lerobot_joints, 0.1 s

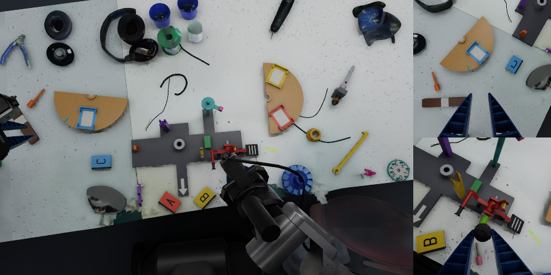R joints 9 -34 32 -135 -4 71 -76, 273 -137 80, 49 18 -85, 49 -87 10, 28. L joints -37 77 -36 -80 -78 -66 -33, 416 364 178, 21 -35 -91, -86 -50 0, 25. Camera 241 -57 859, 17 -2 -99, -11 -99 0
{"right_j1.pos": 8.7, "right_j2.pos": -34.4, "right_j3.pos": 32.3, "right_j4.pos": -135.1, "right_j5.pos": -3.6, "right_j6.pos": 71.0, "right_j7.pos": -76.4, "right_grip.pos": 27, "left_j1.pos": -37.2, "left_j2.pos": 76.9, "left_j3.pos": -35.6, "left_j4.pos": -79.9, "left_j5.pos": -77.7, "left_j6.pos": -65.9, "left_j7.pos": -32.5, "left_grip.pos": 25}

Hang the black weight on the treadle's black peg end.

{"right_j1.pos": 8.7, "right_j2.pos": -27.5, "right_j3.pos": 38.6, "right_j4.pos": -131.0, "right_j5.pos": -0.1, "right_j6.pos": 72.0, "right_j7.pos": -74.1, "right_grip.pos": 16, "left_j1.pos": -37.2, "left_j2.pos": 76.9, "left_j3.pos": -35.6, "left_j4.pos": -79.9, "left_j5.pos": -77.7, "left_j6.pos": -65.9, "left_j7.pos": -32.5, "left_grip.pos": 25}
